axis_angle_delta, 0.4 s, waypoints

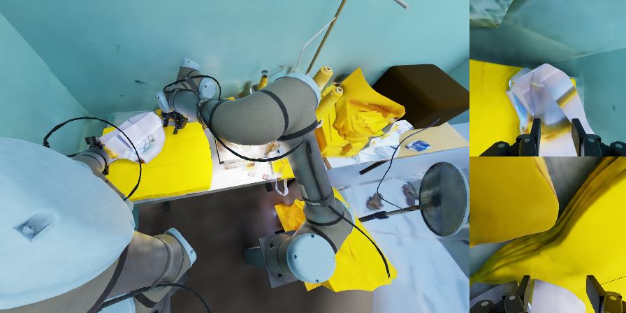R 638 132 58, -38 44 -82, -76 -65 0, 64. L 490 361 149, 70 25 -67, 69 1 73, 38. Camera 69 4 740, 46 -19 -86, -22 -97 10

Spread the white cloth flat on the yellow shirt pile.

right position: -0.4 0.5 -0.5; rotation: -0.70 0.17 0.69 0.6; gripper: 6.4
left position: 0.3 0.1 -0.3; rotation: 0.48 -0.88 -0.07 0.1; gripper: 3.8
